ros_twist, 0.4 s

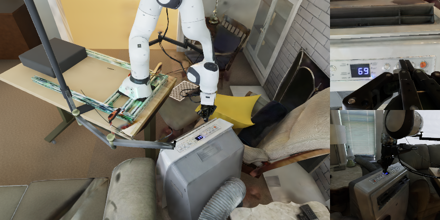R 458 -59 406, 10 -8 -99, 51 86 -2, 0. Camera 599 -874 1298, -31 62 -72, 89 45 0

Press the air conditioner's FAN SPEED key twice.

twist: {linear: {x: -0.003, y: 0.003, z: -0.001}, angular: {x: 0.01, y: 0.01, z: -0.01}}
gripper: {position: 0.000}
